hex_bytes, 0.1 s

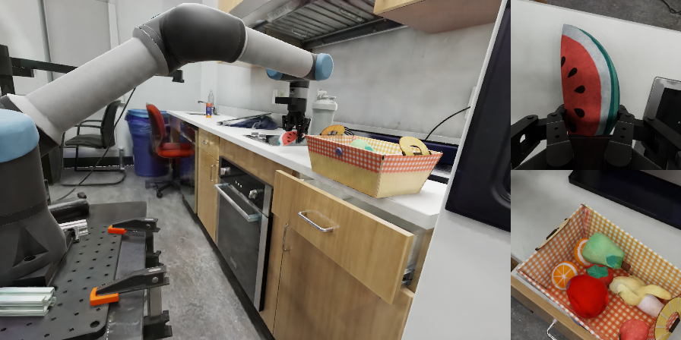R 164 128 1004, 0 100 0, -60 0 80, 45. Camera 175, 2 26 97, 100 -7 0

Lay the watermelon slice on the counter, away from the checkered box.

800800817800800800EFF
